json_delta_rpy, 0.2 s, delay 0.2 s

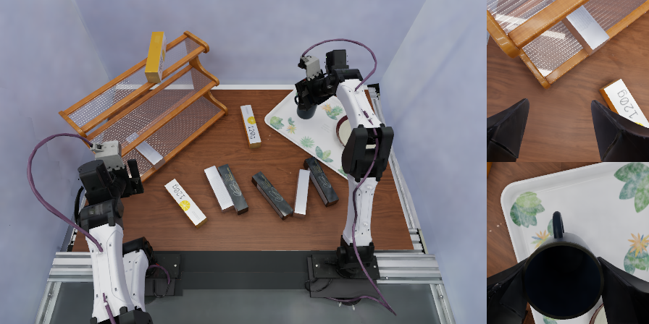R 559 -224 141, 51 40 -76, 61 -79 -1, 70. L 222 364 173, 80 15 -57, 18 -98 0, 69. Camera -168 16 966, 49 -1 -87, 0 -100 1

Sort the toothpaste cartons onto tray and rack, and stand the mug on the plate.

{"right": {"position": {"x": -9.5, "y": -51.3, "z": 0.8}, "rotation": {"roll": 0.1, "pitch": -0.4, "yaw": -3.6}, "grip": 0.33}, "left": {"grip": 0.81}}
